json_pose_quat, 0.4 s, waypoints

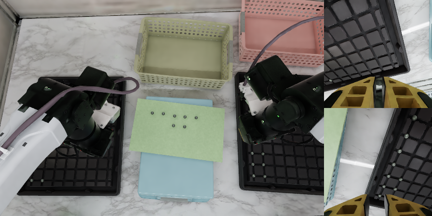R 261 -189 136, 0 1 -100, 25 -97 -1, 18. L 237 201 129, -12 5 -99, -39 -92 0, 7. Camera 145 32 694, 32 0 -95, -3 -100 -1
{"right": {"position": [0.261, -0.189, 0.136], "rotation": [0.003, -0.992, -0.128, -0.003], "gripper": 0.018}, "left": {"position": [0.237, 0.201, 0.129], "rotation": [0.012, -0.978, 0.199, 0.063], "gripper": 0.007}}

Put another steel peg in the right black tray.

{"right": {"position": [0.310, -0.089, 0.139], "rotation": [0.000, -0.965, -0.261, 0.005]}, "left": {"position": [0.208, 0.345, 0.090], "rotation": [0.001, -0.997, 0.080, 0.000], "gripper": 0.002}}
